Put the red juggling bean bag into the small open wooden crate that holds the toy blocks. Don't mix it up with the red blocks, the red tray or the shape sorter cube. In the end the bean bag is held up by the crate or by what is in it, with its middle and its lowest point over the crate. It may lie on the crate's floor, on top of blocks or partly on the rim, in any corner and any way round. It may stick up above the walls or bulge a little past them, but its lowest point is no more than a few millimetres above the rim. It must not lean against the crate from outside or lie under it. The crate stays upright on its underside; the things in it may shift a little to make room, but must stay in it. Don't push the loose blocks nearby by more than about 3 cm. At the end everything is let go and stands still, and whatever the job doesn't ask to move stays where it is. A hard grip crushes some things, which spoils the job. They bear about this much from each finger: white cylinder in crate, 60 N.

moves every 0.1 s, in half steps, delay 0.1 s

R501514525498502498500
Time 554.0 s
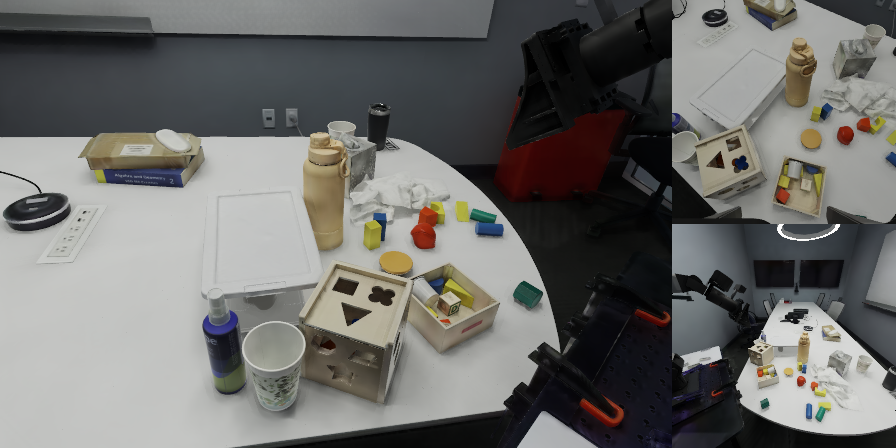C534 R559549373444564553569500572073

R501530547496506497500
R503558582491510494500
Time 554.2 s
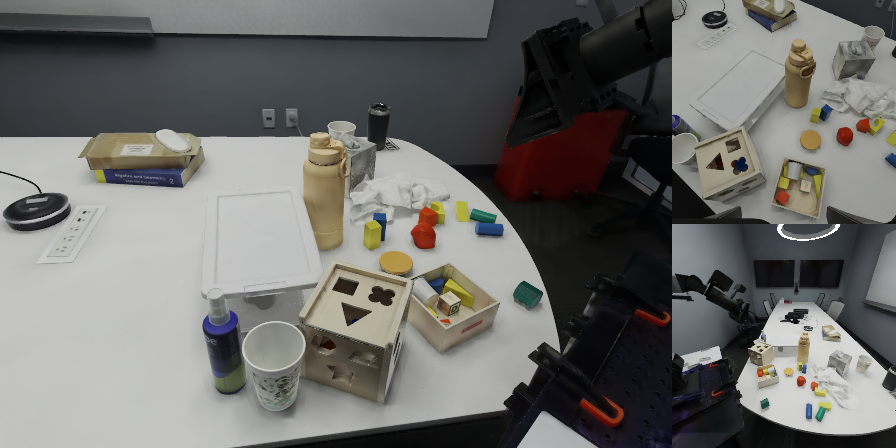C534 R559548377445563555571500571073

R502584598486510489500
R502596606484510487500
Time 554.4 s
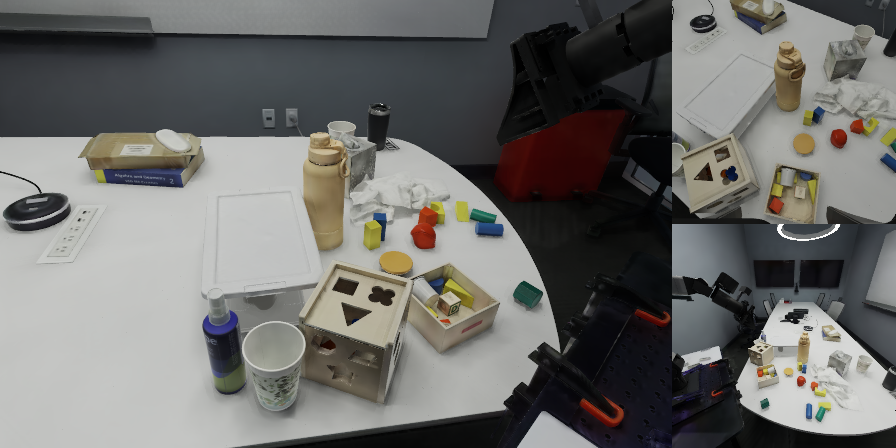C534 R560552383447564555573501568073

R501594604486508487500
R501590604488508490500
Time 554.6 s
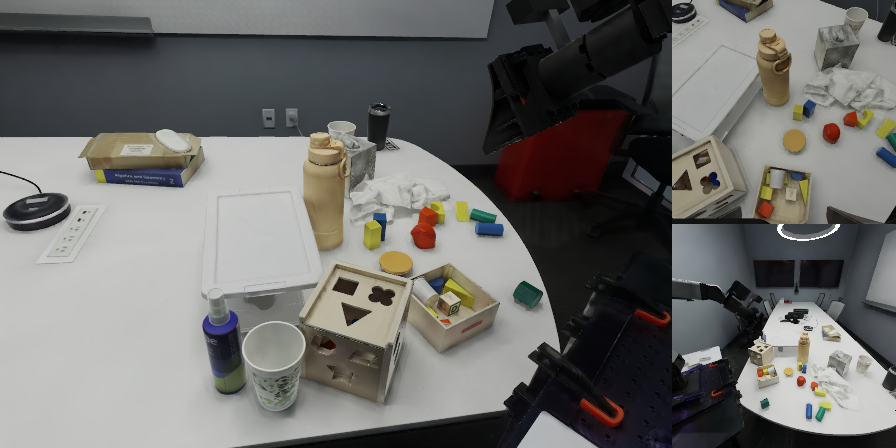C534 R560560392452569555576501565073

R501590604488508490500
R501594602486510489500
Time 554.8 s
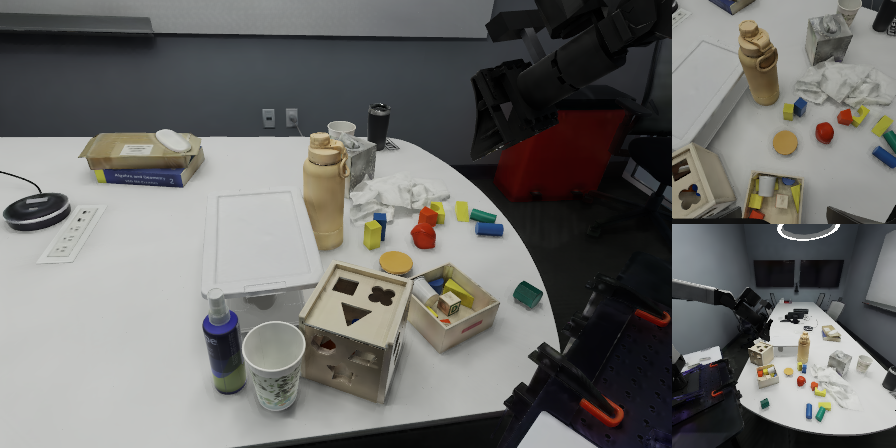C534 R560567401456571555579501562073

R500600600485510491500
R500606598487510492500
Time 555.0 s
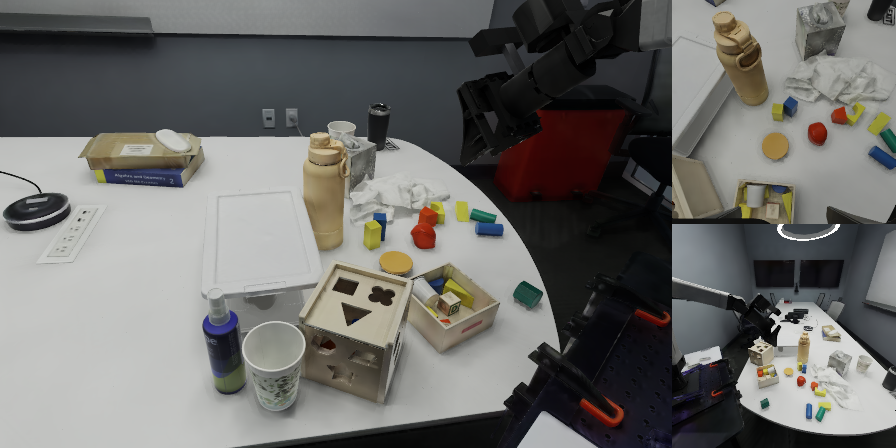C534 R560574410459574554581502559073

R502610596485512491500
R503616590486512489500
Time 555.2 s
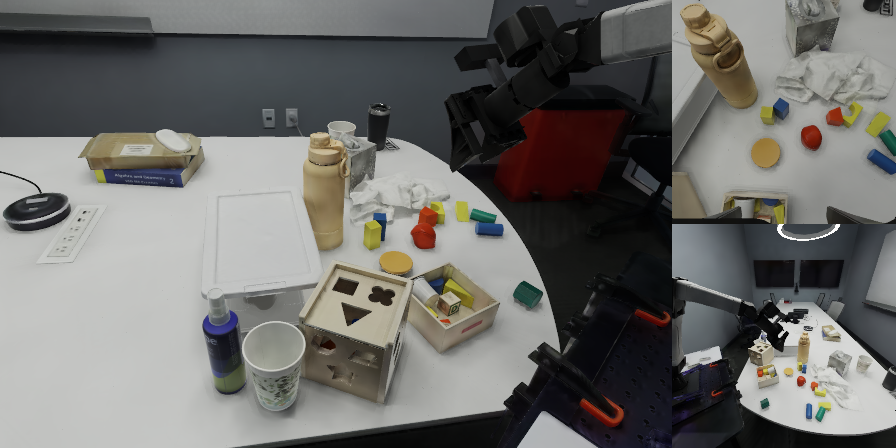C534 R559583420463577553583502556073

R502620588486514489500
R503626582486516489500
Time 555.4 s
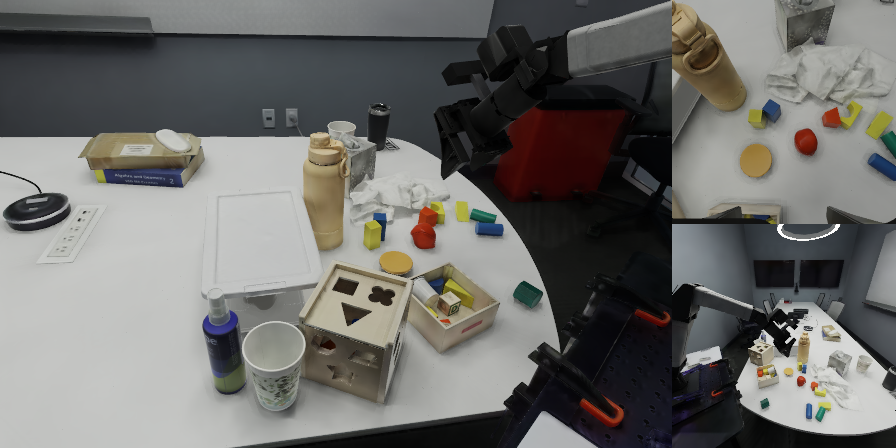C534 R558589426465578551584502554073

R504630578486518489500
R507638569484518487500
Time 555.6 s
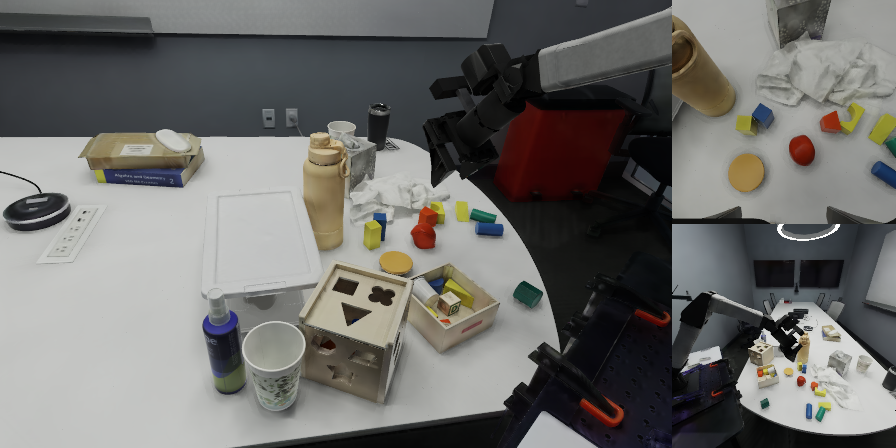C534 R557598433467580550585502552073

R509646561484520487500
R510636545488516490500
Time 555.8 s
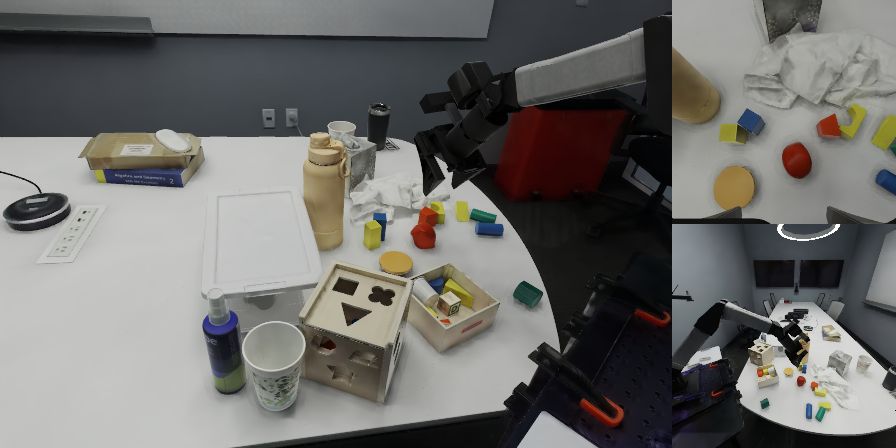C534 R556607440471582549587502549073

R513622531489512492500
R515594517493508495500
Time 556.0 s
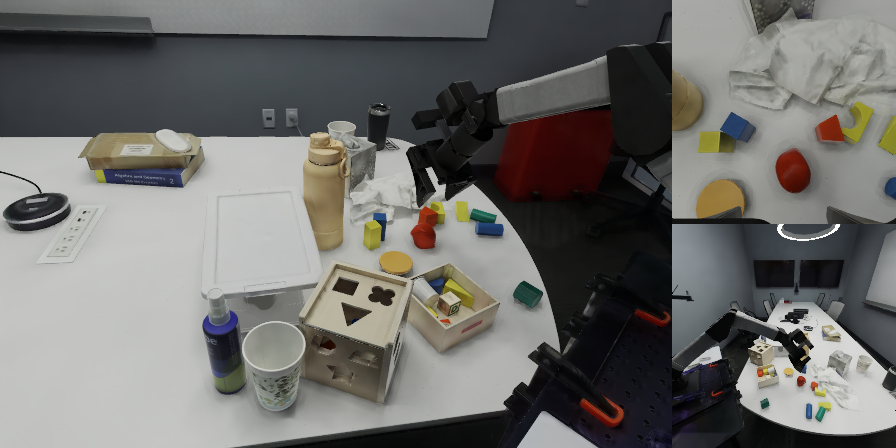C534 R555617444474584548589501546073

R514570515495506495500
R515548509497506495500
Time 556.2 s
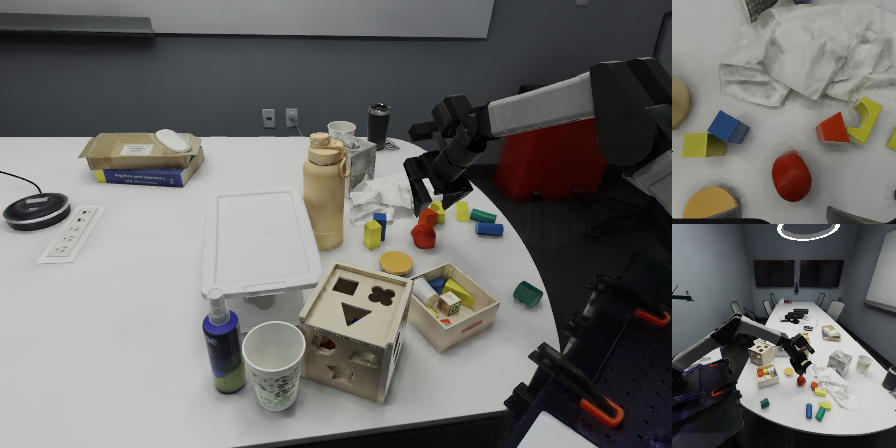C534 R555622445474584547589502546073

R513538505497504495500
R517536497495504495500
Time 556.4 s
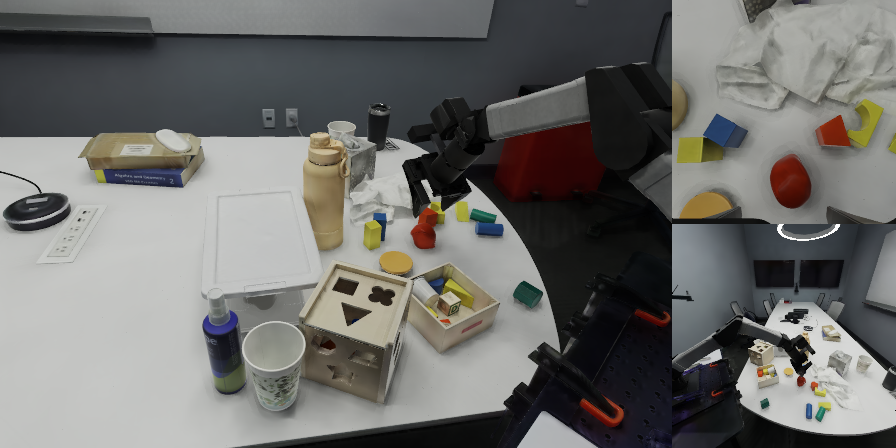C534 R555623446474584548589501545073

R517538497495504495500
R517538497495504495500
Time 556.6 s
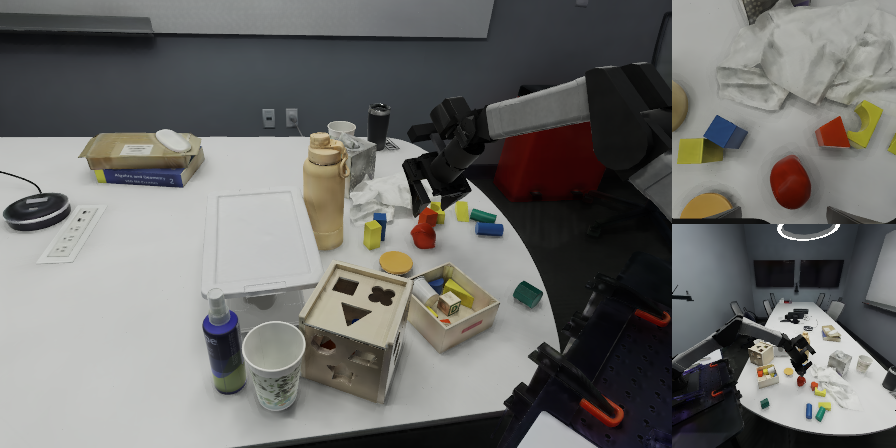C534 R555623446474584548589501545073

R517538495495504495500
R515536495495504495500
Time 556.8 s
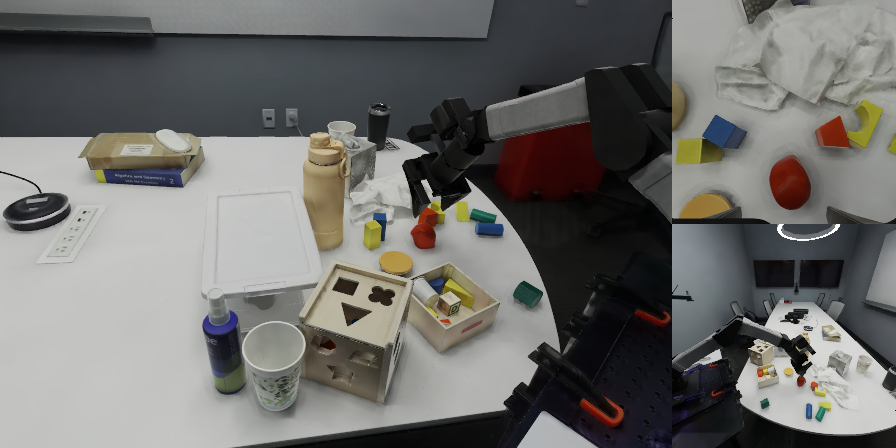C534 R555624446475584548589501545073

R511524496496504497500
R507512497
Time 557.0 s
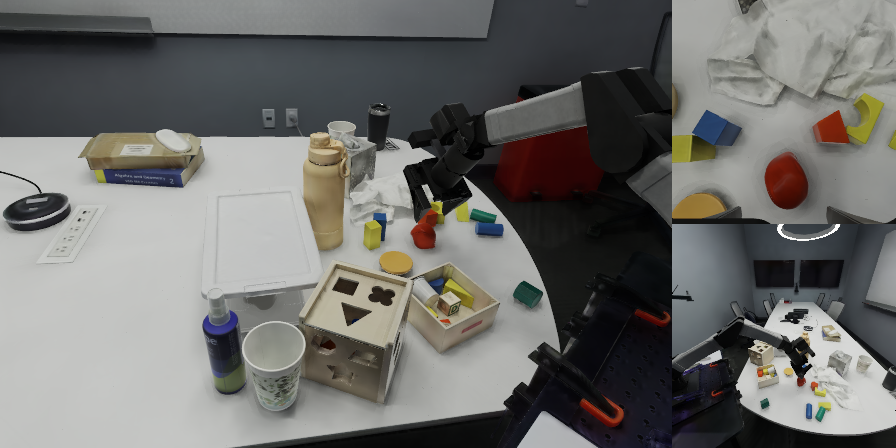C534 R556627446476585547590501544073

hold
hold
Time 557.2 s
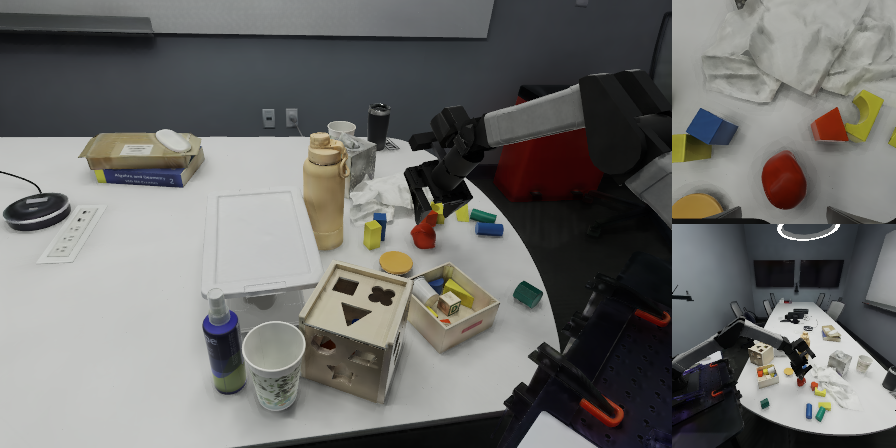C534 R557628446477585547590500544073

R501502496
R501502496
